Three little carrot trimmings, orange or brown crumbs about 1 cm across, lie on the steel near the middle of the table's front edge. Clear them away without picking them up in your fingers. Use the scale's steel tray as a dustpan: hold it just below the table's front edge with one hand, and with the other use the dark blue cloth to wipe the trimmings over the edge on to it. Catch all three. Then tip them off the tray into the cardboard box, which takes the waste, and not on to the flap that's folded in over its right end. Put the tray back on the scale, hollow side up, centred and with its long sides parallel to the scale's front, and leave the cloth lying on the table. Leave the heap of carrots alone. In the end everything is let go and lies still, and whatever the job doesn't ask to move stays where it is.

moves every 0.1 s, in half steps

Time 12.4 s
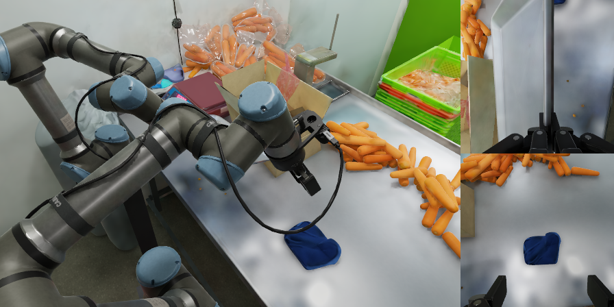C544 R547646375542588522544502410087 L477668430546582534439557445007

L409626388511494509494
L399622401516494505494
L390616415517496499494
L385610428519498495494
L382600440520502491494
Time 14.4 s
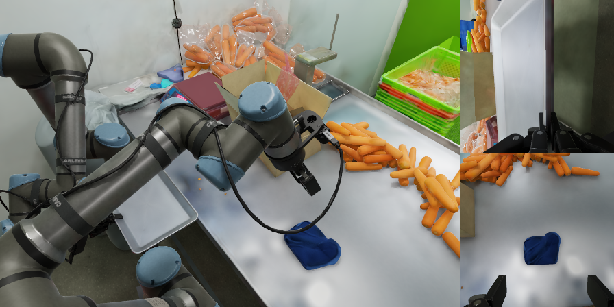C544 R547646375542588522544502410087 L411722404570551550459586470007

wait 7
L501512498
L501544491
L502586485
L503624483
L501644491500502500494
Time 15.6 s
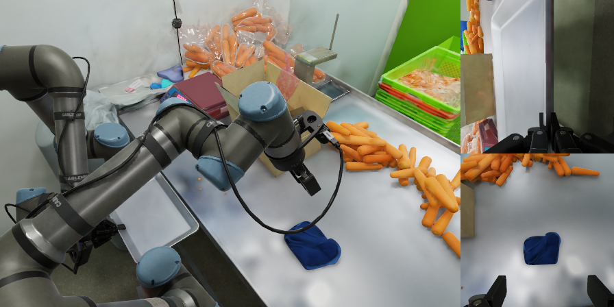C544 R547646375542588522544502410087 L411738402570551550459586471007

L500650500
L501638510499504502494
L502612513
L500572512
L500532504
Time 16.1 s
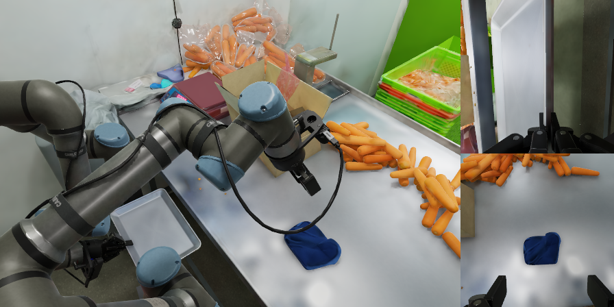C544 R547646375542588522544502410087 L411763403571551548458586471007

L501508503
hold
hold
hold
hold
L516504512
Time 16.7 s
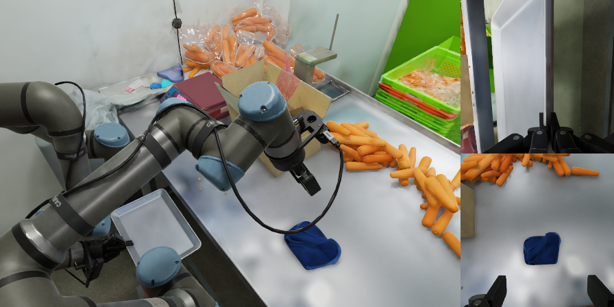C544 R547646375542588522544502410087 L411764404571551548458586471007

L549508546
L576508579
L569502579
L535498542
L510498511
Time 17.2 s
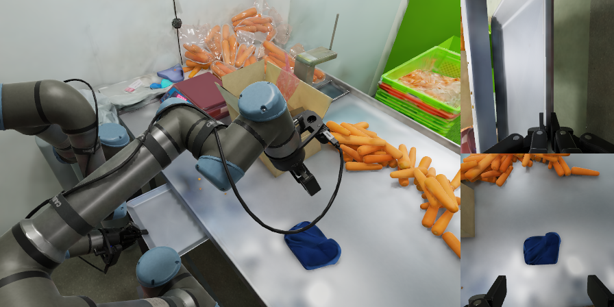C544 R547646375542588522544502410087 L423765416571551548457586471007

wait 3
R508510507501502503500
R528542524501510510500
R556590546500522519500
R580644560499534529500
R590688564497544536500
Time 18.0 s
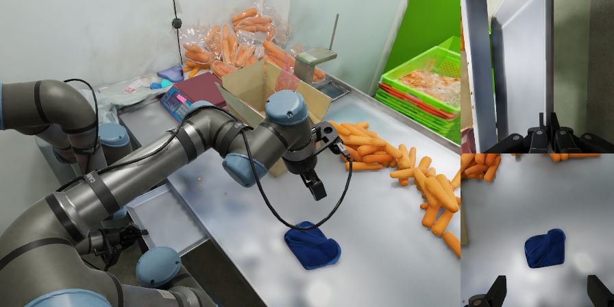C544 R557663383534593517530506405087 L423765416571551548457586471007

R586726555497550540500
R574750540494554541500
R555758521494556541500
R533746504492554537500
R512718491493546531500
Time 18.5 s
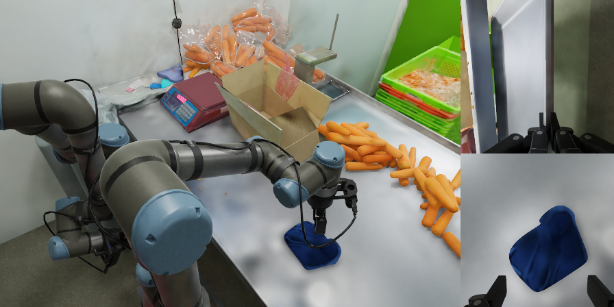C544 R570717390509600504487505401087 L423765416571551548458586471007

R500672484493536524500
R496612488495524516500
R497550493498512508500
R498514499
hold
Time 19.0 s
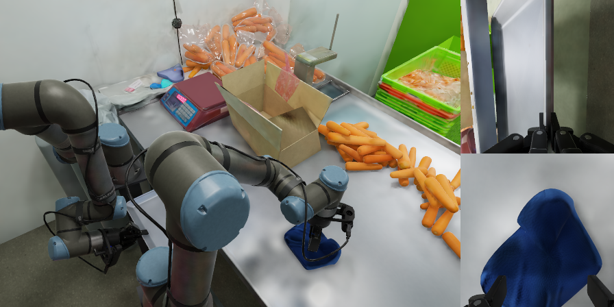C544 R570735388500600500473500404087 L423765416571551548458586471007

hold
hold
R498502499500500500460
R498504499500502500460
R500504500500502500460
R500504500500502500460
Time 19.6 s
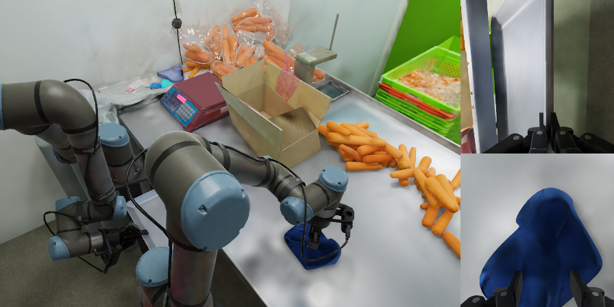C544 R570736388500600500472500404051 L423765416571551548458586471007

R499504502500502500466
R499504502500502500477
R499504502500502500492
R499506502
R499504502
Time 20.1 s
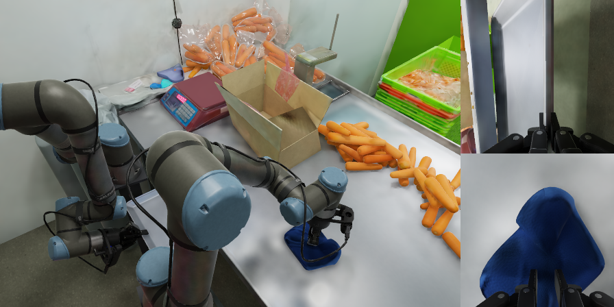C544 R570737388500600500471500404022 L423765416571551548458586471007

R499504502
R499504502
R499506502
R499506502
R500506500
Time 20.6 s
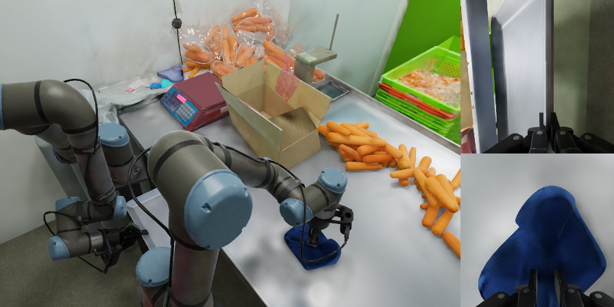C544 R570738388500600500471500404022 L423765416571551548458586471007

R500506500
R500506500
R500506500
R500506500
R498506499
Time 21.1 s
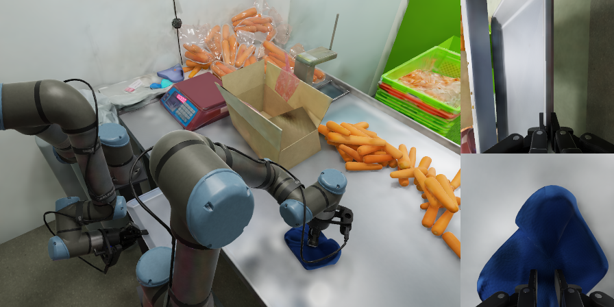C544 R570739389500600501471501404023 L423765416571551548458586471007

R500500500
hold
hold
hold
R502498501500500500478
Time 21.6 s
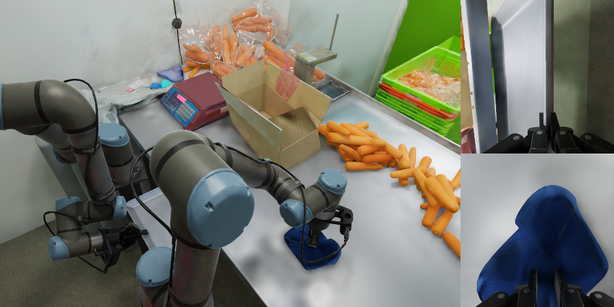C544 R570739389500600500471500404022 L423765416571551548458586471007

R502498501500500500478
R500498500500500500479
R500500500500500500491
R500500500500500500491
R500500500500500500491
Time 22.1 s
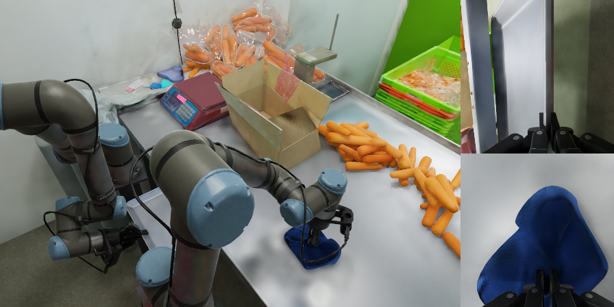C544 R570739389500600500471500404009 L423765416571551548458586471007

hold
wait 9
R499500502
R495500509500504500491
R488500521500510500491
R479500531500514500491
